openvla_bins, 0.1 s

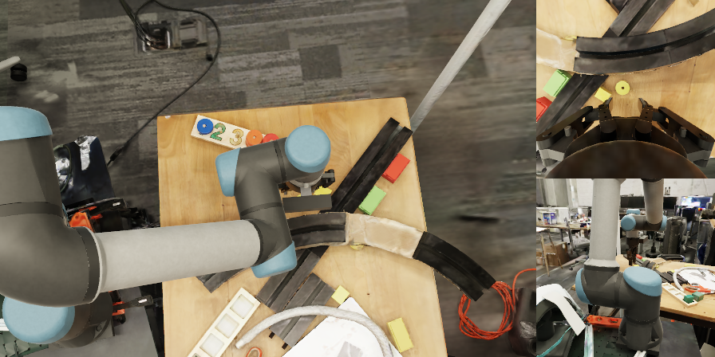R 67 20 1150, 0 25 97, -100 8 -2, 50. Camera 1181, 0 -25 -97

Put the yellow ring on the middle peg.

130 132 129 128 131 137 151
